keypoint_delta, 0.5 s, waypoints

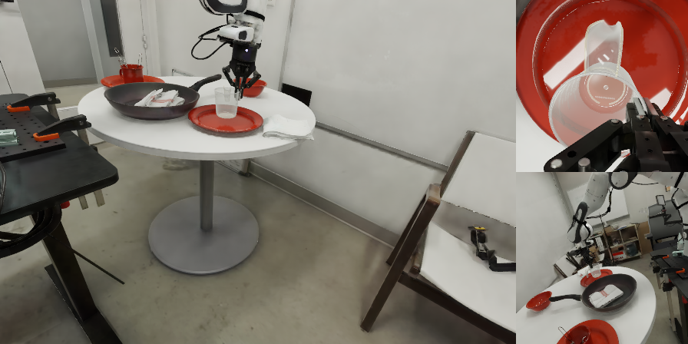R -39 237 858, -7 100 -1, 99 7 14, 4. Camera 336, 6 52 85, 99 -11 0

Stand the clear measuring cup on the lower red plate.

R503521507502500501493500499
